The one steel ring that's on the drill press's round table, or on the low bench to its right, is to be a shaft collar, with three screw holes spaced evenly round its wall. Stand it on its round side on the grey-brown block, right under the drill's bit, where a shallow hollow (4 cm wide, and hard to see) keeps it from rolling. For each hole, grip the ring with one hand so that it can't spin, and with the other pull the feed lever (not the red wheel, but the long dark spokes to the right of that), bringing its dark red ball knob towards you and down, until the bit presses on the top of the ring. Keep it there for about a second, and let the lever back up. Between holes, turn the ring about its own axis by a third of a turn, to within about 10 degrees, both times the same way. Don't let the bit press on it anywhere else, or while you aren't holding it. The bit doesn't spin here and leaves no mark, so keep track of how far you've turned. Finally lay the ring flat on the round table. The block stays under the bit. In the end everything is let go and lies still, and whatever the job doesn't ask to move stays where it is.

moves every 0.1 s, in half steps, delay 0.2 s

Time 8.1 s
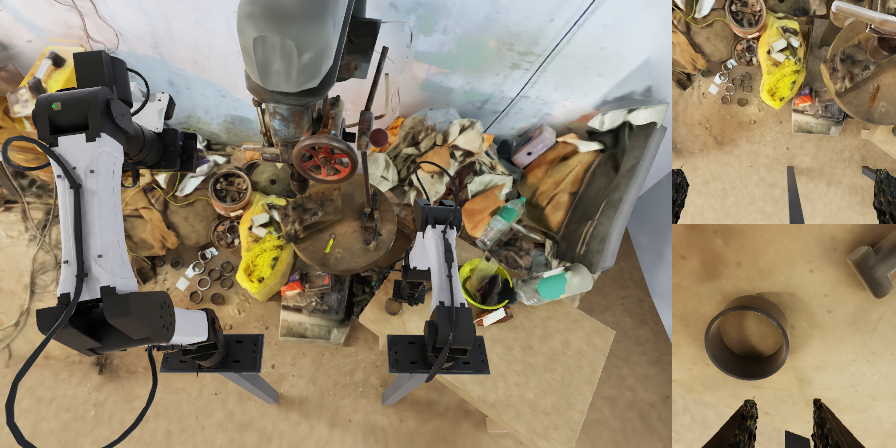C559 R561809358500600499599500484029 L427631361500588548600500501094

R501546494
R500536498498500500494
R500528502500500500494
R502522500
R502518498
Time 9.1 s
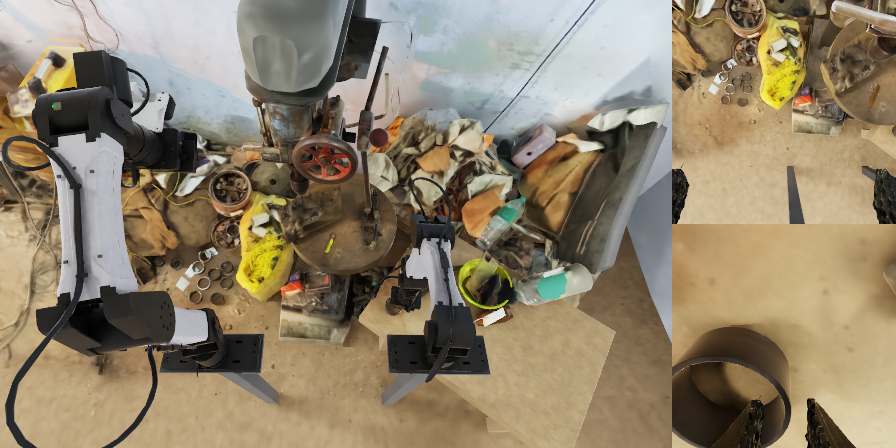C559 R561824358500600499599500484023 L427631361500588548600500501094

R500504498498500500495
hold
hold
hold
hold
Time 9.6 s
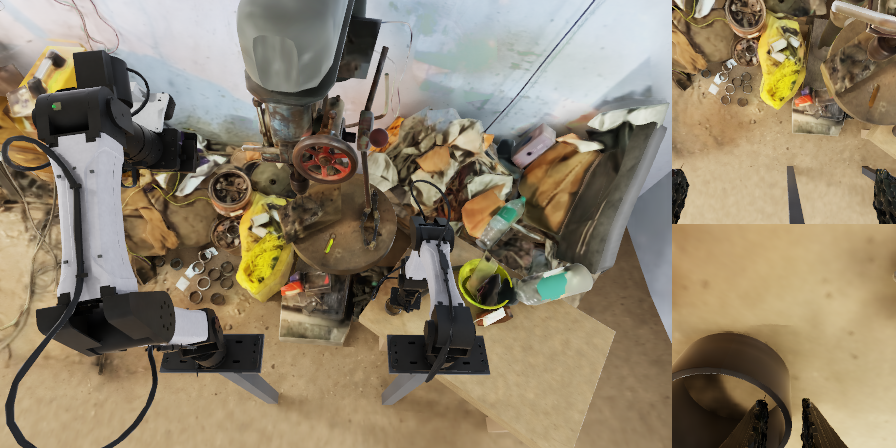C559 R561825358500600499599500484019 L427631361500588548600500501094

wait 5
R502500500500500500493
R500500500500500500493
hold
hold
hold
hold
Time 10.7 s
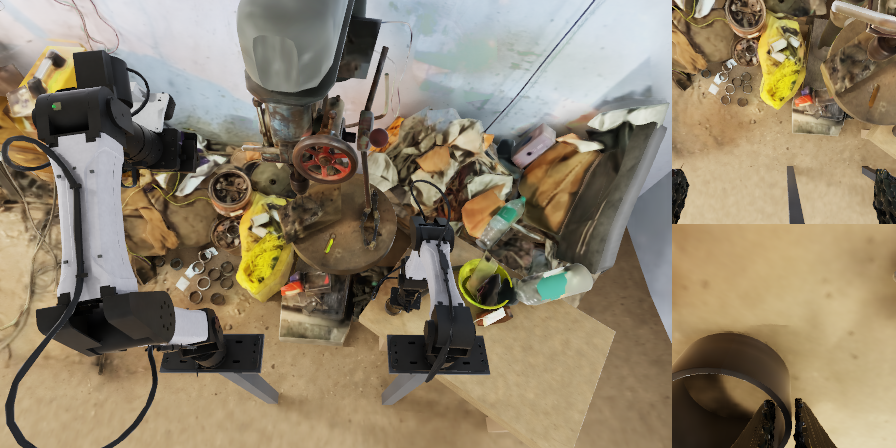C559 R561825358500600498599500484012 L427631361500588548600500501094

R500500500500500500487
R500500500500500500487
R500500500500500500494
R500500500500500500495
R500500500500500500495
hold
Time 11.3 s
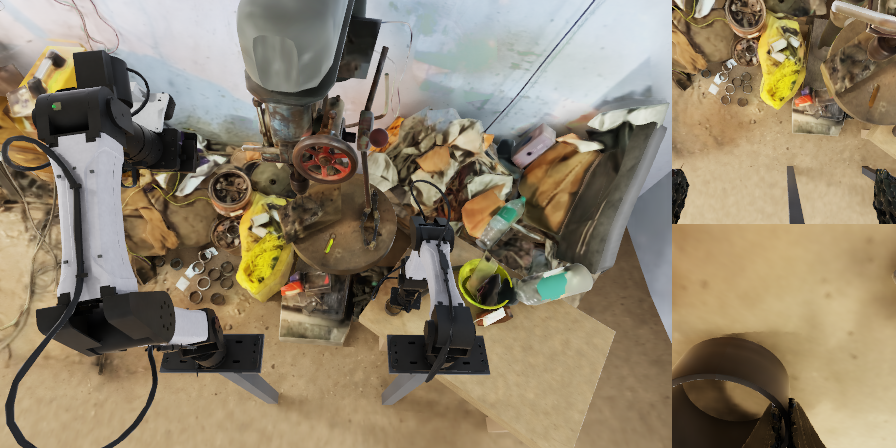C559 R561825358500600498599500484006 L427631361500588548600500501094

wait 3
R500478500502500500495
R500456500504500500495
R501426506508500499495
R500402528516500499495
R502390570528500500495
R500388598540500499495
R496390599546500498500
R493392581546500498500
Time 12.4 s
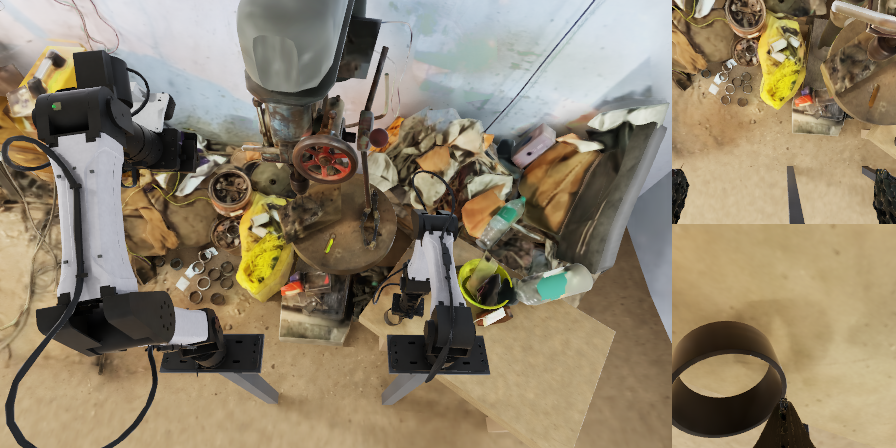C559 R561813349500600494599499484000 L427631361500588548600500501094

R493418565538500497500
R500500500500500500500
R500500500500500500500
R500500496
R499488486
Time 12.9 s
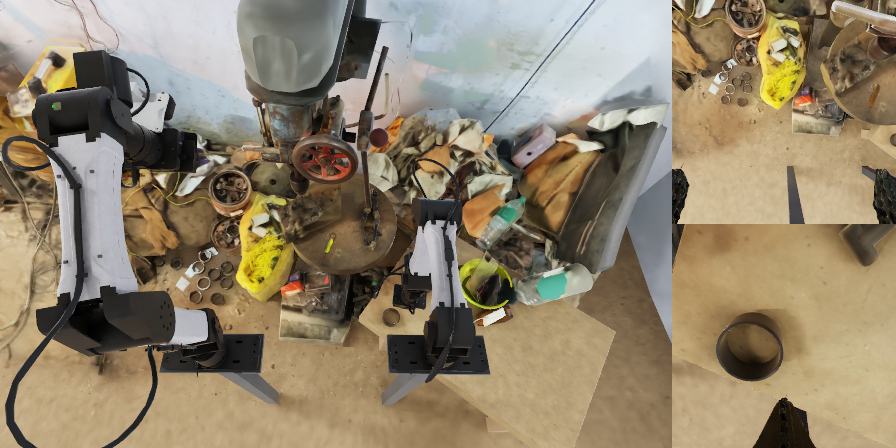C559 R560801353501600505599500485000 L427631361500588548600500501094

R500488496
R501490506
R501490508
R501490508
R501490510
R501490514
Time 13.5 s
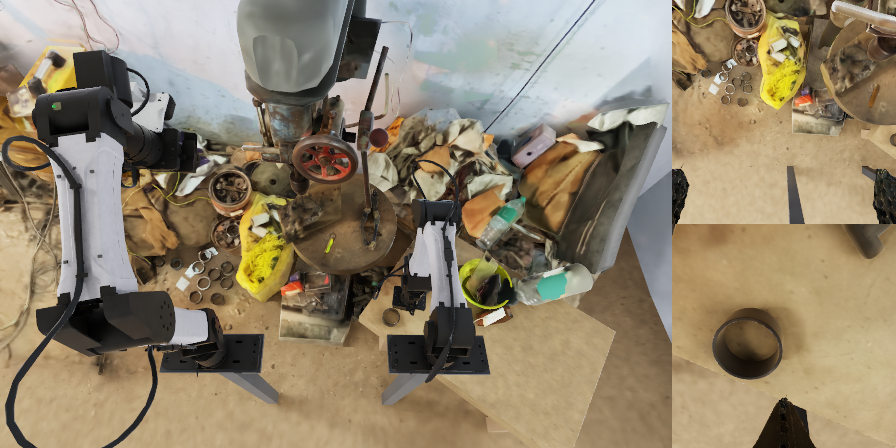C559 R560802351501600503599500485000 L427631361500588548600500501094

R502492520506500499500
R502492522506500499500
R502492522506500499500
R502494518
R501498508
